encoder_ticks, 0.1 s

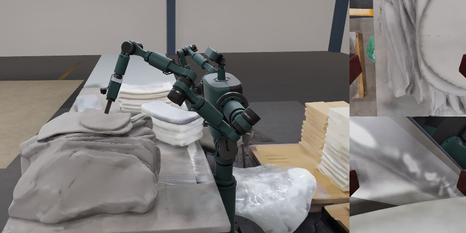R joints 41 31 40 122 77 26 -8, 73 -542 35, 4 35 -93, -58 77 27, 85. L joints -50 83 27 -44 -124 91 -31, 585 273 498, 35 -1 -94, -3 -100 0, 85. Camera 441 1714 971, -10 -93 -34, -99 11 0
2516,2396,2504,3439,2927,2349,1955,85,1479,2994,2356,1549,642,3087,1698,85

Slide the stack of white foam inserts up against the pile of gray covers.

2516,2396,2518,3442,2935,2336,1955,86,1479,2994,2356,1549,642,3087,1698,86
